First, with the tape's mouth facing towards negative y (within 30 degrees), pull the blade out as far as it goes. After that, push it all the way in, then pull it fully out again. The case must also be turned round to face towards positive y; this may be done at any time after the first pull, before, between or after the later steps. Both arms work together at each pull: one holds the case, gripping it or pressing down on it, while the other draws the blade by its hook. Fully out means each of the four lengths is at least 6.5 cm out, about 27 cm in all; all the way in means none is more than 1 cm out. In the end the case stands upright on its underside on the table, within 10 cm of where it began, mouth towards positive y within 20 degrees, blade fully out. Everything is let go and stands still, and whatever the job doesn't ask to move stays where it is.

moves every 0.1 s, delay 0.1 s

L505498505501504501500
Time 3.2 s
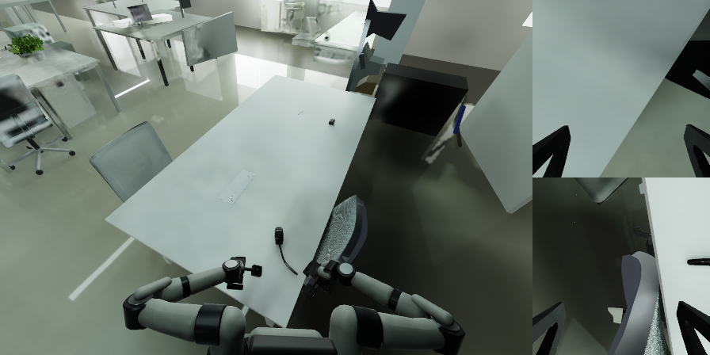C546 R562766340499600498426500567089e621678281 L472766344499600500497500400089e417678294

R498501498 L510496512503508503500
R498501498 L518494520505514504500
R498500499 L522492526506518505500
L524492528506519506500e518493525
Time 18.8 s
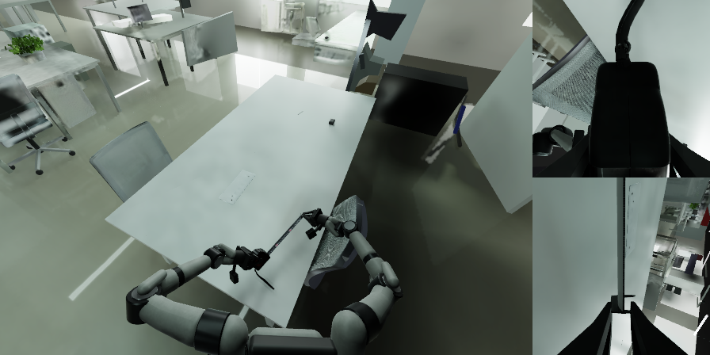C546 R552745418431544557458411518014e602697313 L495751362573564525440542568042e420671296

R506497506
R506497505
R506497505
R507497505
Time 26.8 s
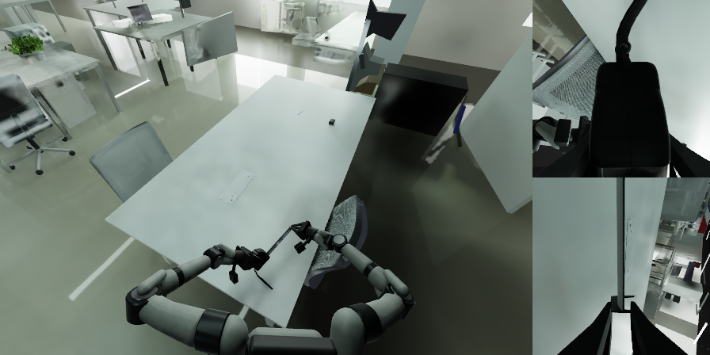C546 R538748404428544554459411518014e608697306 L495751362573564525440542568042e420671296

R534491536502504499490
R525492527502504499490
R522493523502504499490
R522493522502504499490
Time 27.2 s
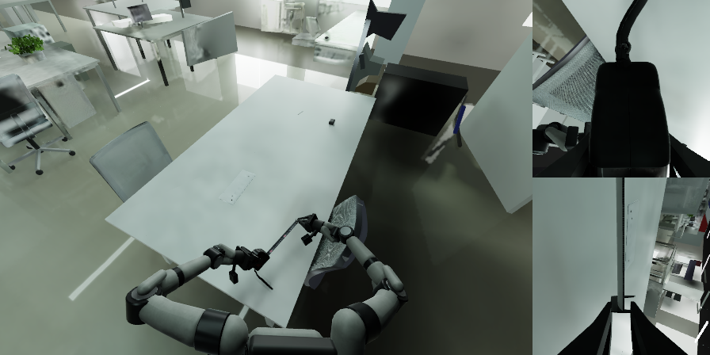C546 R545747411428544554459411518014e605698310 L495751362573564525440542568042e420671296

R524493524503505499490
R520493520503504499490
R520493518502504499490
R519494517502504499490
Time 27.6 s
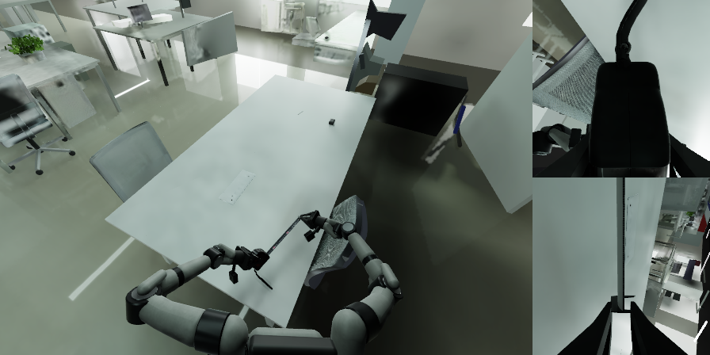C546 R549746415428544554459411518014e602699313 L495752362572564525439542568042e420671296

R517494516502504499490
R516494514502504499490
R515494513502504499490
R516494513502504499490
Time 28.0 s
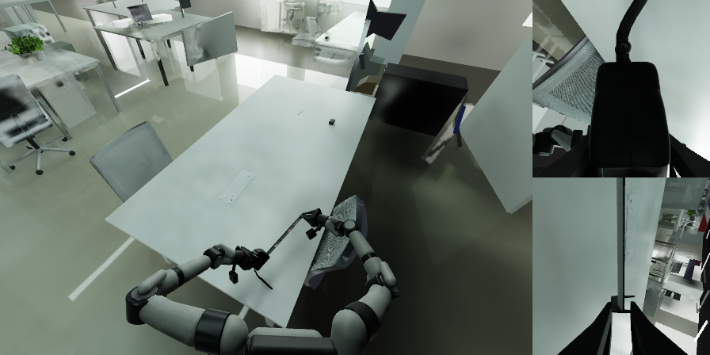C546 R551746417428544554459411518014e600699314 L495751362572564525439542568042e420671296

R516494514502504499490
R515494513502504499490
R513495511502504499490
R512495509502504499490
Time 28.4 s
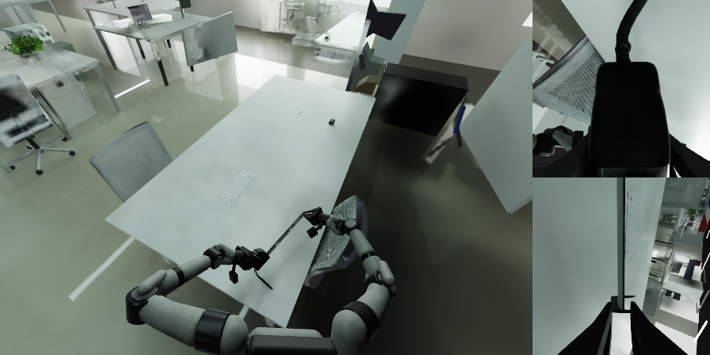C546 R552745419428544554459411518014e599699315 L495751362573564525439542568042e420671296

R513496509502504499490
R512496509502504499490
R512496509502504499490
R511496508502504499490
R509497506501503499490
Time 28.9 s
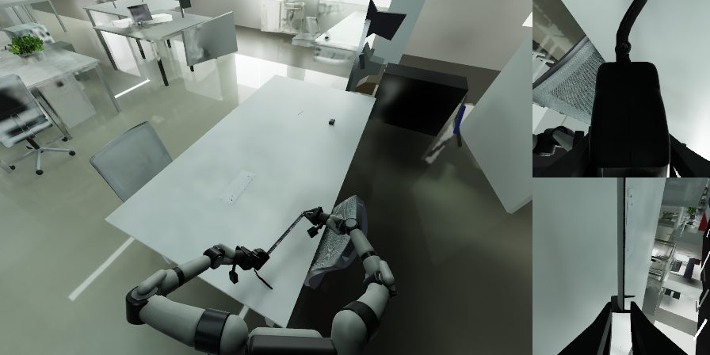C546 R553745419429544555459411517014e599699315 L495751362573564526439542568042e420671296

R509498505501503500490
R508498505501503500490
R508499505501503499490
R508499505
R508499505
R508499504
R508499504
R508499504
R508500504 L500501498
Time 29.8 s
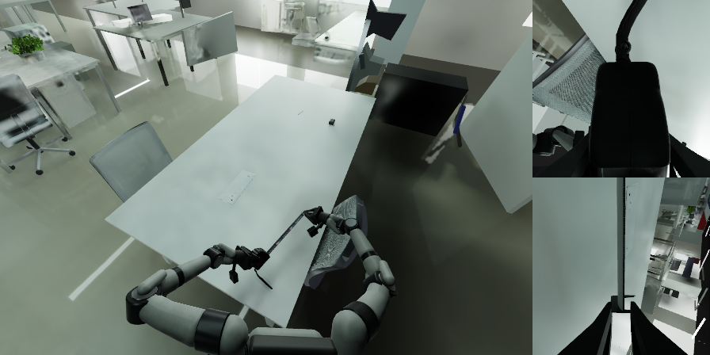C546 R553744420429543555459411517014e599699315 L495751362573564526440542568042e420671296

R508500504 L500501498
R508500504 L500501498
R508500504500503500524
R508500504500502500524 L500501498
R507500503500502499520 L500501498
R496501496
R490500496
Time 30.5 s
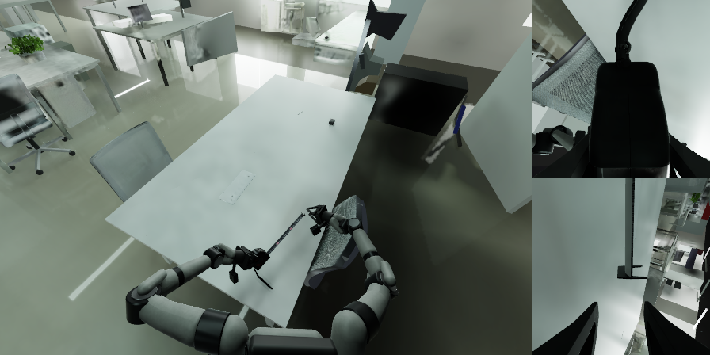C546 R558744422433544559458411518036e600698315 L495751362573564525440542568042e420671296

R492500497
R494500498
R505495491500499500509
R515489485500499500509
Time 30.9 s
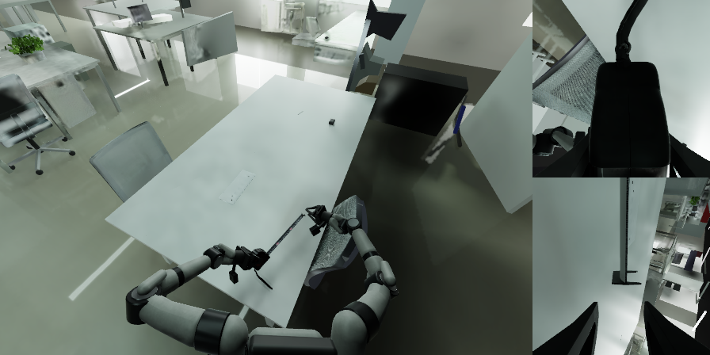C546 R556744421431544558459411518038e601698314 L495751362573564525440542568042e420671296

R526481483500501500506 L504501507500498501490
R533476485 L508501515500495503490
R524479488 L509500518501495504490
R516476493 L514499526503493506490
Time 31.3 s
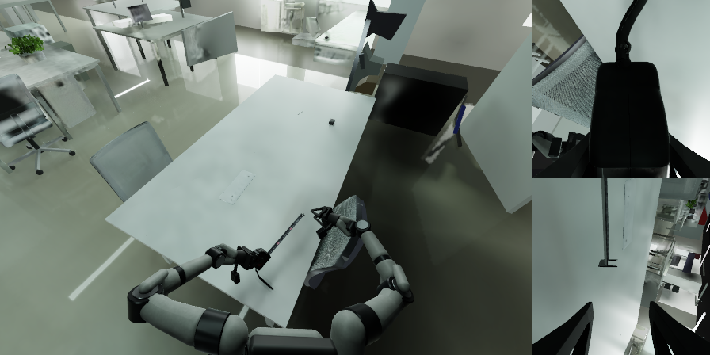C546 R564737414431543558459411518044e607692308 L497752363571566526437542565042e421672297

R509472495 L517502534503489508490e506511517
R505474496 L516502531503490507490e506512517
R504478499 L517507527503489507490
R504484499 L517518524502487510490
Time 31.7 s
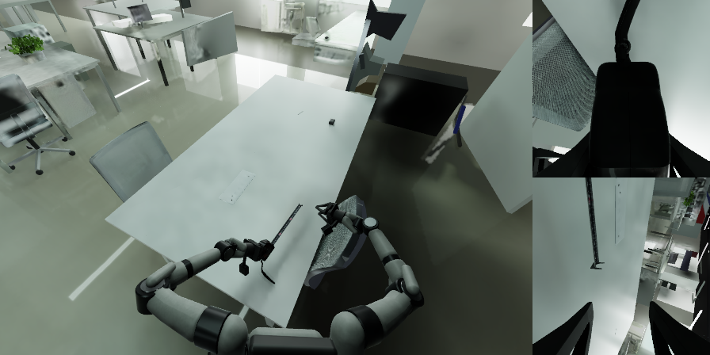C546 R566726413431542559460410517044e610686305 L502753374560571538425533558042e423675303

R501491498 L514513519502491507490
R501497499 L514512519502490506490
R502501499 L511515524504484508490
R502502499 L513519524505482510490
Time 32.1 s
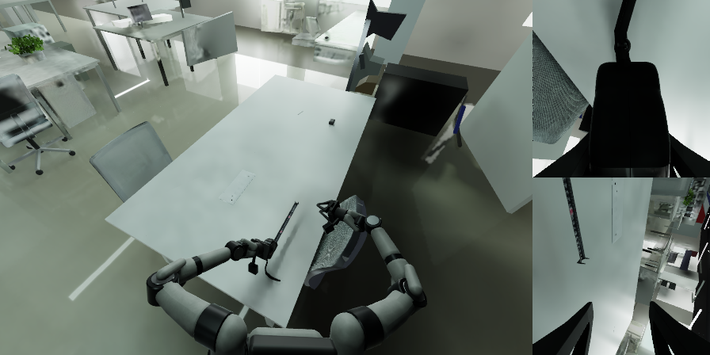C546 R566722413431542559459410517044e610684305 L508760382542576550412520543042e428681310

R502502499 L515519516503483508490
R502503499 L513520513502483508490
R501502499 L509521513502482508490
L508518511502481507490
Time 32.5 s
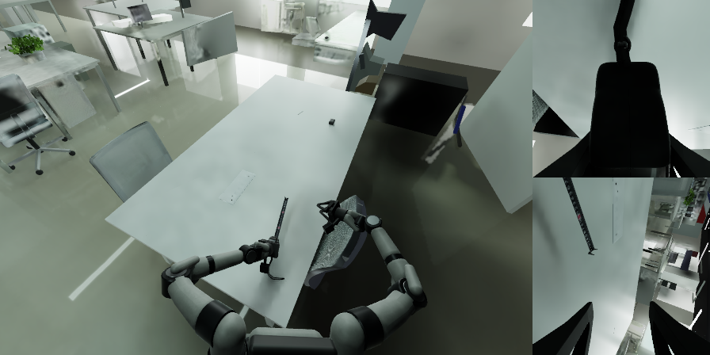C546 R567723412431543558459410517044e610684304 L513768386520578560403509522042e434688316

L508516508501481506490
L506513505500481505490
L504511505500480504490
L503509504501480503490
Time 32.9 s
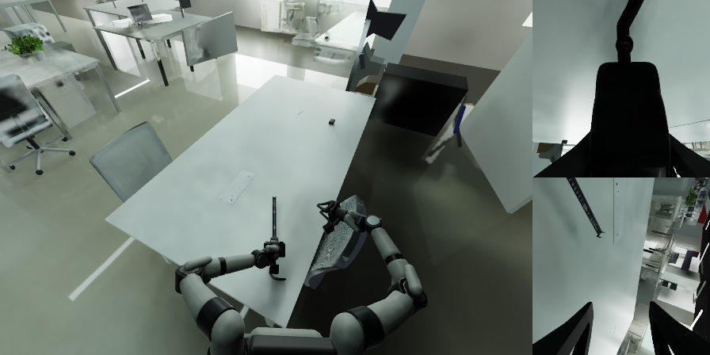C546 R567723412431543558459411518044e610684304 L515773388501578562400503499042e440696320

L503507504501480502490
L503505504500480502490
L502504504500480501490
L502502504501480500490
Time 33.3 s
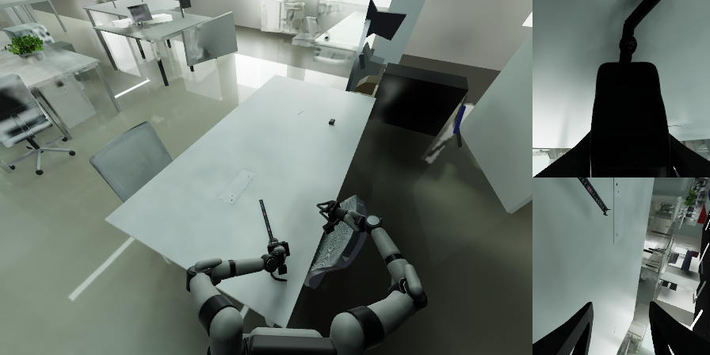C546 R567723412431543558459411518044e611684304 L516776388480578559405500469042e448704323

L501503503501480501490
L500502503500480501490e524507509
L501501503500480500490e525503509
L500499501500480500490
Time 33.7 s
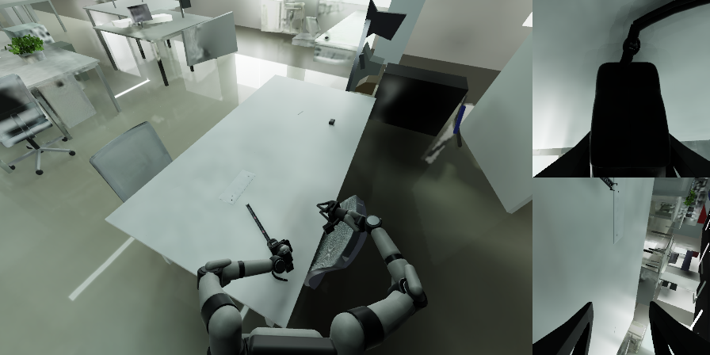C546 R567723412431543558459411518044e611684304 L515779389465579551417499444042e455709325

L500499499500480500490
L501503499499486500490
L501505502499491499490e516493506
L499504503500494499490e513488507
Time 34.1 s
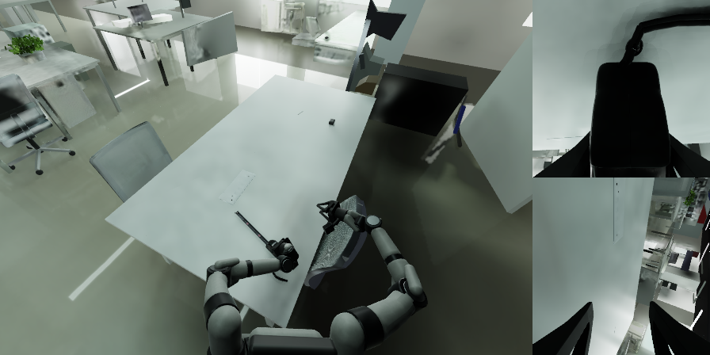C546 R567723412431543558459411518044e611684304 L515780388457580541430499429042e462710327

L499499505
L502498505501499500490
L501500505500499499490
L500502504e506489504
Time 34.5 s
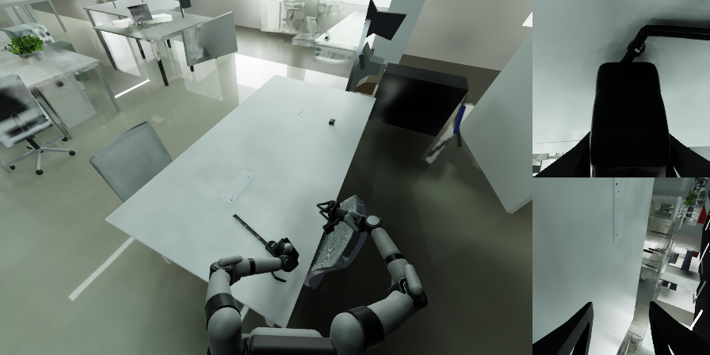C546 R567723412431543558459411518044e611684304 L515782388456581540432499427042e464707328

L500502504e507487504
L500500504501500500490
L501499504
L499498504
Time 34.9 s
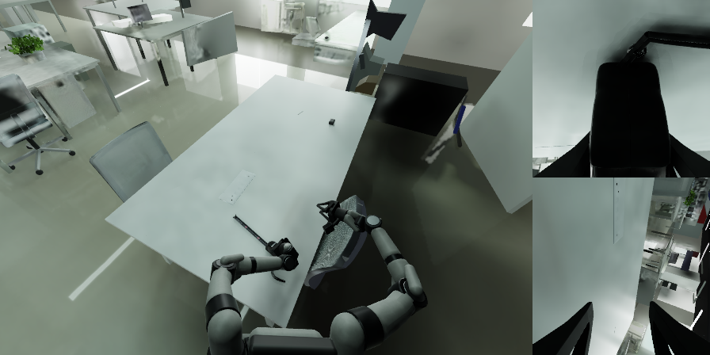C546 R567723412431543558459411518044e611684304 L515783388457582539431499427042e466705329

L499498504
L499498503
L499498504
L499498504
L499498503
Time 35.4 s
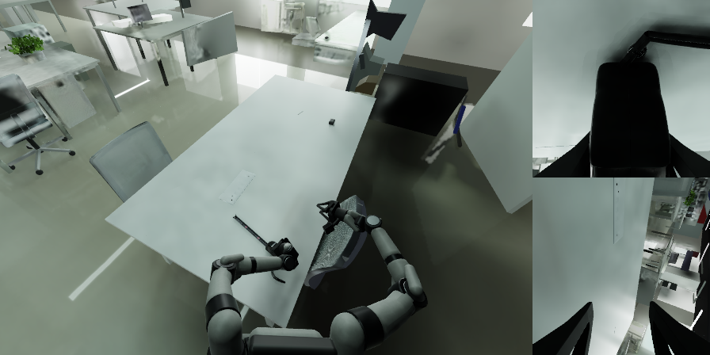C546 R567723412431543558459411518044e611684304 L515783388457582539432499427042e466705329

L500499502
L500499501
hold
hold
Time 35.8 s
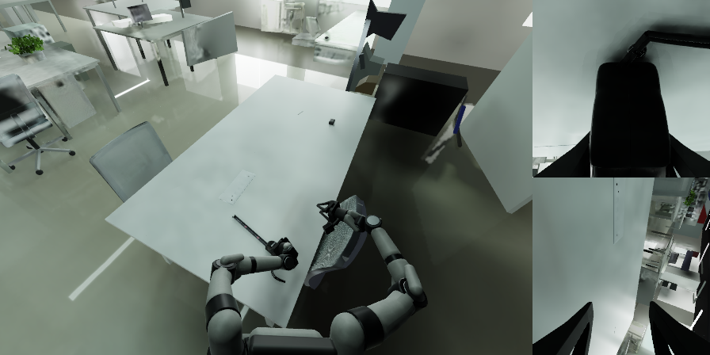C546 R567723412431543558459411518044e611684304 L515783389457581539432499427042e466705329

hold
L501499500500500500514
L501499500500500500513
L500499500500500500512
L500501498
L499504497
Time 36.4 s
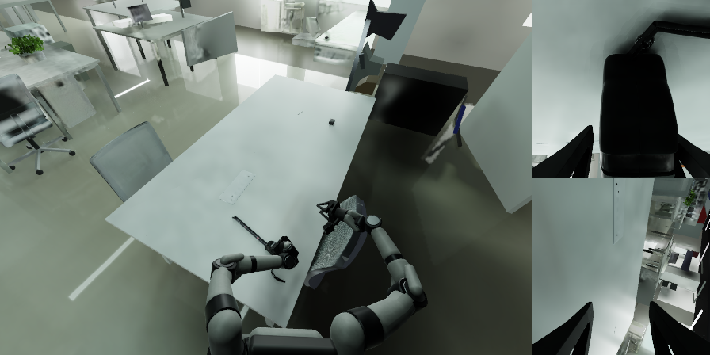C546 R567723412431543558459411518044e611684304 L515782390457581540432500427053e465705329

L498504497
L499502498
L500502498494500495500
L500503498490500489500
L499502500488500485500
L497503499488500486500e483493498
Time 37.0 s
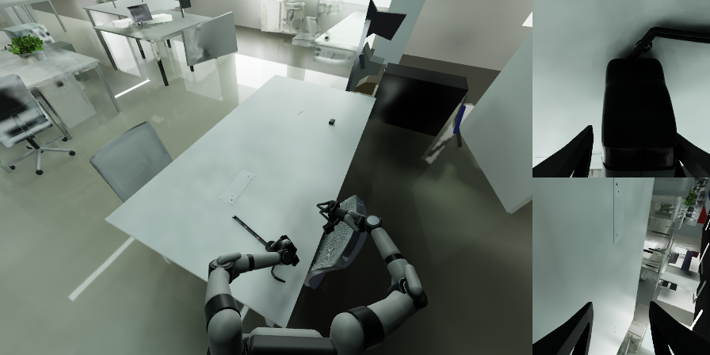C546 R567723412431543558459411518044e611684304 L516782389465588532432499427053e463704329

L498504498487500486500e486493498
L499501499488500486500
L498498503489499485500
L497503499488499486500
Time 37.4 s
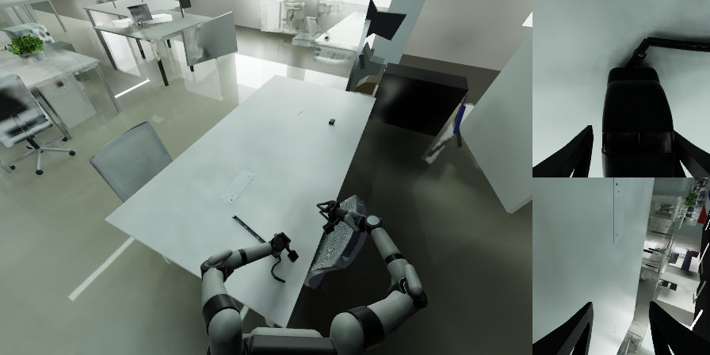C546 R567723412431543558459411518044e611684304 L517781389486598514431500427053e457703328

L498505497487499486500
L499504498487499486500
L498503499487499486500
L498504499487499486500
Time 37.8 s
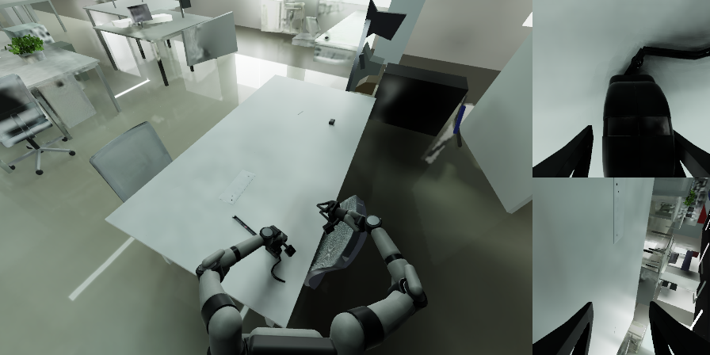C546 R567723412431543558459411518044e611684304 L517782389504600496431500428053e454706327

L499503498487499486500
L500503497487499486500
L503502495490500489500
L503502495492501492500e506499503
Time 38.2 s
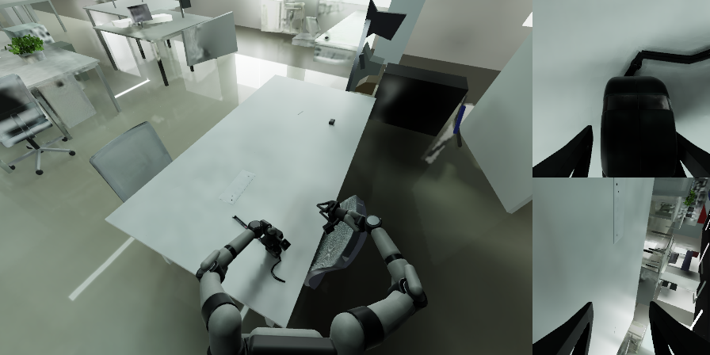C546 R567723412431543558459411518044e611684304 L516783389521596481432500427053e454708327

L503501496495501495500e505496503
L501498500
L503496500
L503498499
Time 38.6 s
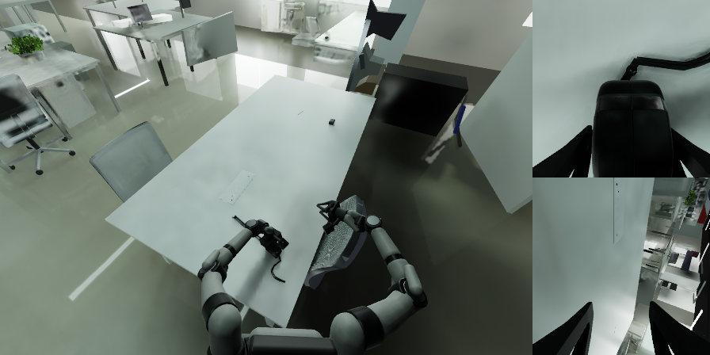C546 R567723412431543558459411518044e611684304 L515784388524594477432499427053e455708328

L502499499
L502499499500500499460
L502499499500500500460
L501499500500500500460
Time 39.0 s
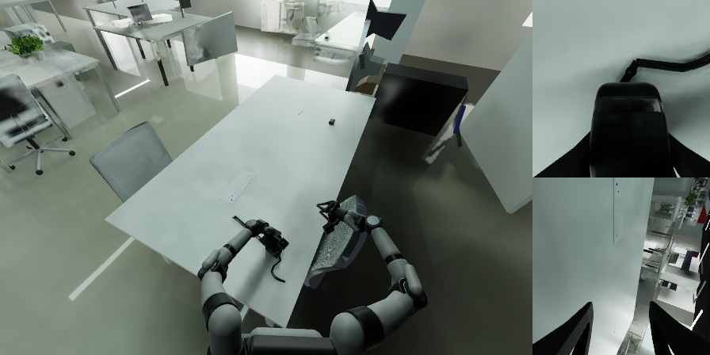C546 R567723412431543558459411518044e611684304 L516784387524594476431499427042e455708328

L501498501501500500460
L501498501501500500460
L501493501502498501490
L502488501503496502490
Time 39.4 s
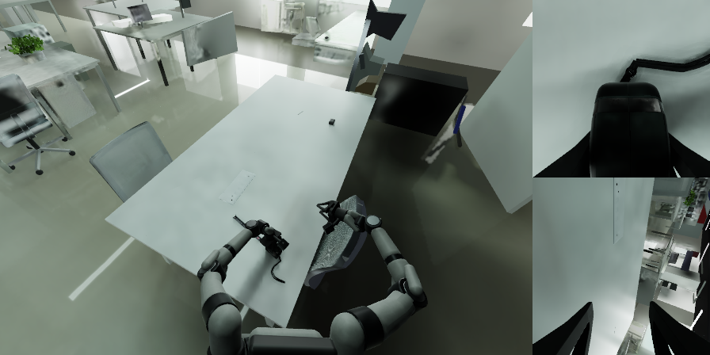C546 R567723412431543558459411518044e611684304 L516783387523594476432499427042e454707327

L501485505503489502490
L498484512504483502490
L496487514503480502490
L496491512502480501490
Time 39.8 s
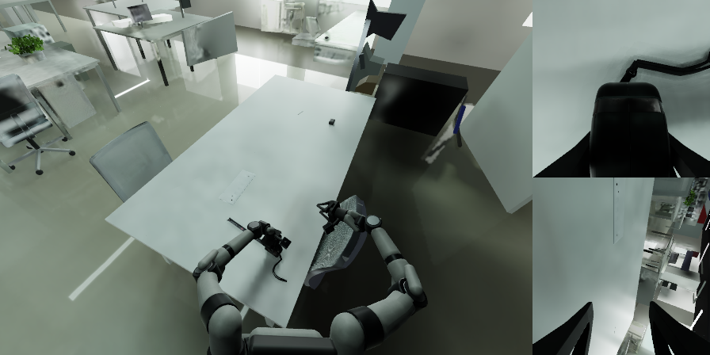C546 R567723412431543558459411518044e611684304 L515780389523596483448498415042e451706326

L497494511502481500490
L497495511502481499490
L498496511501481499490
L498496511501480499490
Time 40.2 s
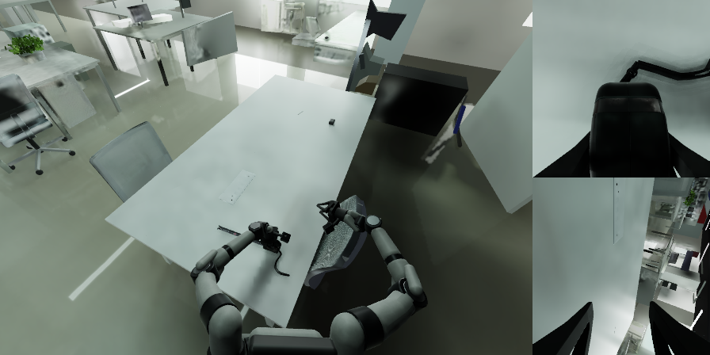C546 R567723412431543558459411518044e611684304 L514780392526596491473498404042e450705326

L498495512501480499490
L500493512502481498490
L501494512502481498490
L501494511502480499490
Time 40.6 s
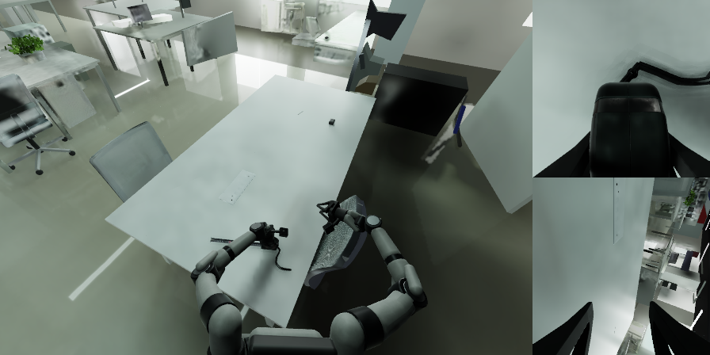C546 R567723412431543558459411518044e611684304 L511780395527596499501498400042e450707326

L501494510501480499490
L502494511501481498490
L502494511502481498490
L501495510502481499490
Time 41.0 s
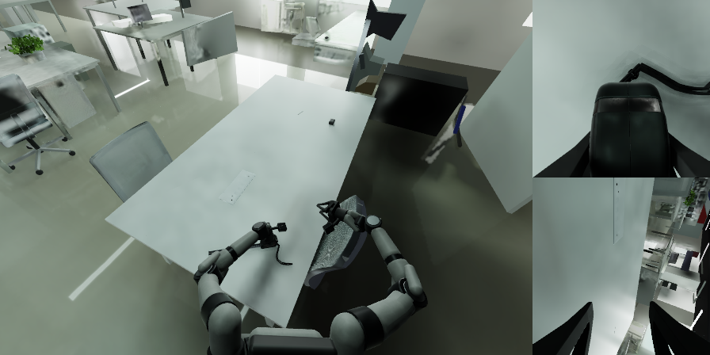C546 R567723412431543558459411518044e611684304 L510780398526596506525499403042e452710326

L501496509501481499490
L501495511501481499490
L500495511501481499490
L499497510501480498490
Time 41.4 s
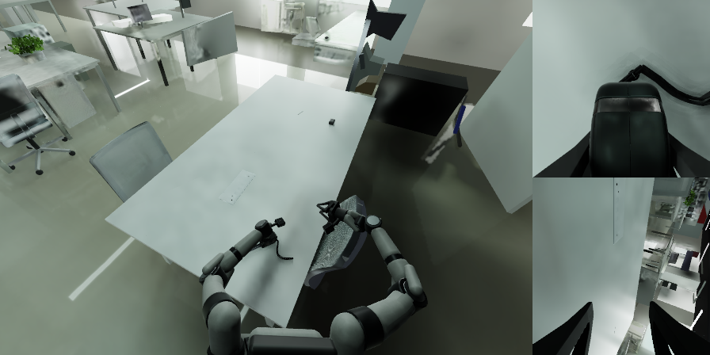C546 R567723412431543558459411518044e611684304 L509779402523596514552500415042e457716326

L497499509501480498490
L497500508501480499490
L498500508501481499490
L497499508501481499490
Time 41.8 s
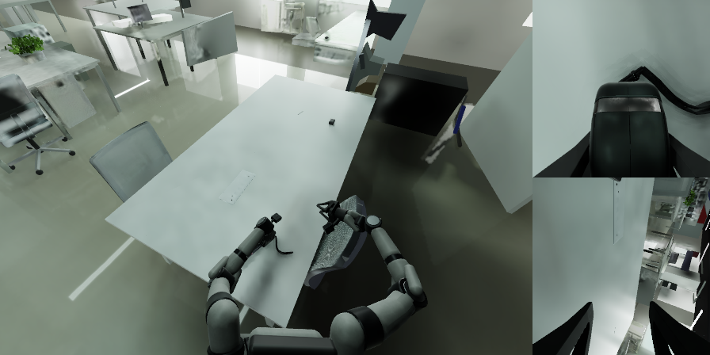C546 R567723412431543558459411518044e611684304 L508779405520596521574499433042e464722325

L498502505502484499490
L500504502502489499490
L502503500502494499490e506508497
L501501501502497499490e500503499
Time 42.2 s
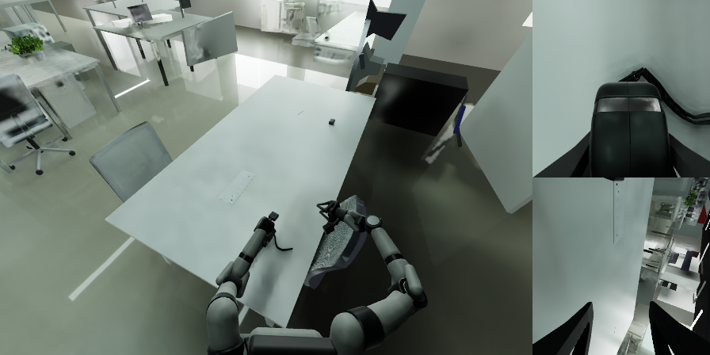C546 R567723412431543558459411518044e611684304 L507782405517595525584500446042e469728323

L499498504502498499490
L496499505
L497500504502499500490
L497501503503500500490
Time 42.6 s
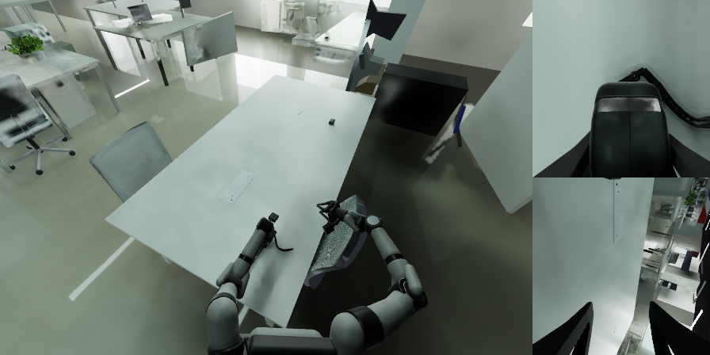C546 R567723412431543558459411518044e611684304 L507782406517595526584499446042e469729323

L497499503
L497497503
L498496504
L498496504
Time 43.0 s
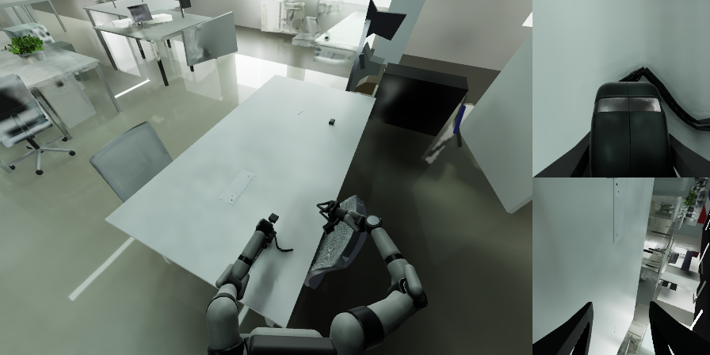C546 R567723412431543558459411518044e611684304 L507783405518595526584499446042e469730322

L498496504
L499496503
L499497502
L499498502
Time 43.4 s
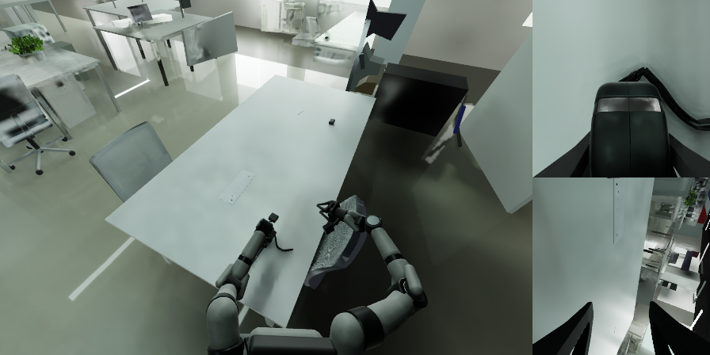C546 R567723412431543558459411518044e611684304 L507783406518595527584500446042e469730322

hold
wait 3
L499500500500500500527
L500500500500500500527
L500500500500500500525
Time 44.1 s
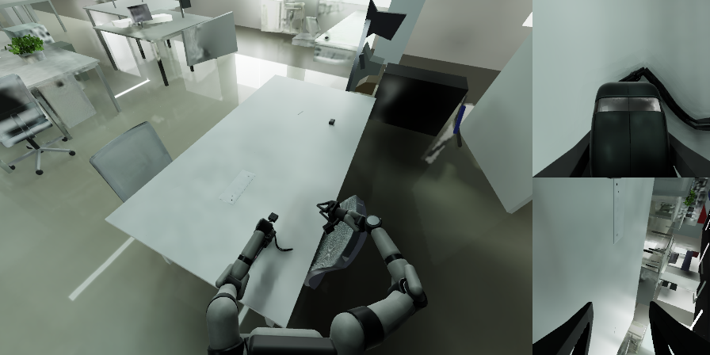C546 R567723412431543558459411518044e611684304 L507782407518594528584500446061e469730322

L500502498499500500507
L501503497
L500503498
L500503498
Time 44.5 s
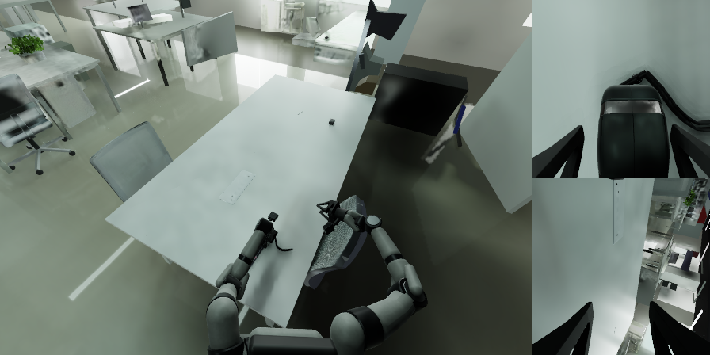C546 R567723412431543558459411518044e611684304 L507781407518594529584501446067e468730322

L500491496503500498522
L499480495506500496522
L496467494510499493513
L492462492512499492500
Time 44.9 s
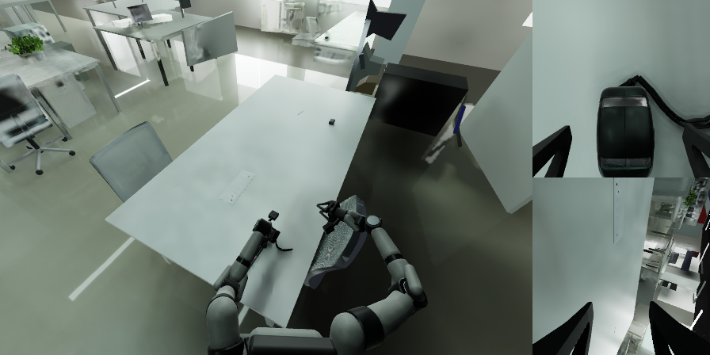C546 R567723412431543558459411518044e611684304 L508772407523590537584500446088e466734318

L492460490514499492500
L494463490514500492500
L495482493507500495500
L497498496
